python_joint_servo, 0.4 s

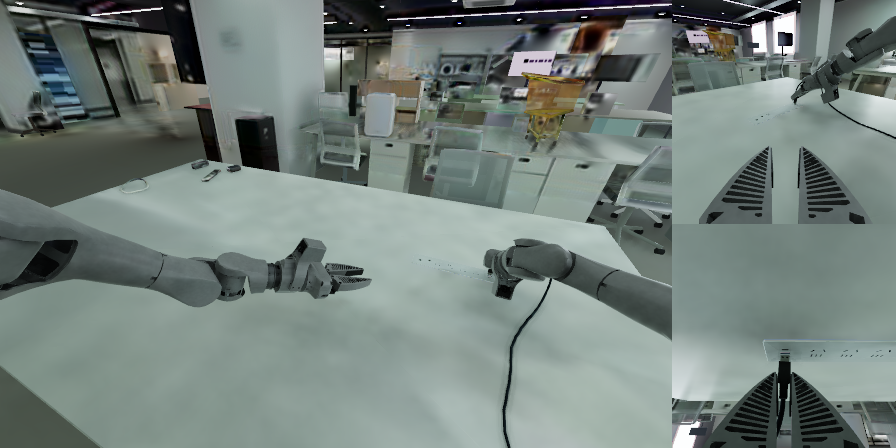R joints -4 -56 -58 -71 -88 18 36, 755 -503 38, 72 -31 -61, 40 92 1, 16. L joints -39 43 136 -87 -83 -28 -17, 603 -49 119, 38 -86 -34, -92 -40 -1, 35. Base. Camera 41 25 607, 87 0 -50, 0 -100 1
right.servo_j([-0.064, -0.972, -1.019, -1.243, -1.540, 0.318, 0.622])
right.gripper.move(0.016)
left.servo_j([-0.687, 0.744, 2.377, -1.526, -1.457, -0.488, -0.296])
left.gripper.move(0.035)
base.move(0.000, 0.000, 0.000)

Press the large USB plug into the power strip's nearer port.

right.servo_j([-0.064, -0.962, -1.026, -1.224, -1.546, 0.321, 0.613])
right.gripper.move(0.000)
left.gripper.move(0.036)
base.move(0.000, 0.000, -0.001)
